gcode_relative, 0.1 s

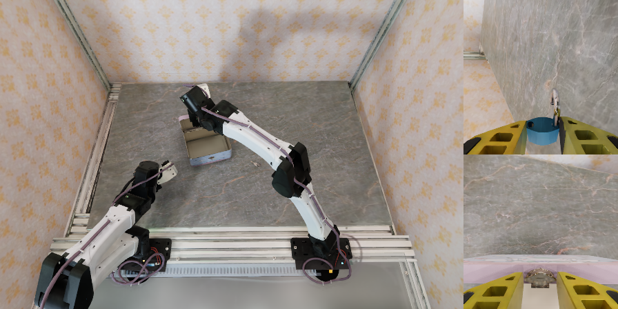R 426 101 206, 69 20 -69, 28 -96 0, 23. L 260 294 89, 78 20 -59, -49 -38 -78, 23. Camera -169 3 955, 49 -1 -87, -1 -100 0

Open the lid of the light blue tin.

T1 G91 G1 X-0.1 Y-0.3 Z0.0 A0.0 B0.0 C0.0 S17.6
T2 G91 G1 X0.0 Y0.0 Z0.0 A0.0 B0.0 C0.0 S11.7
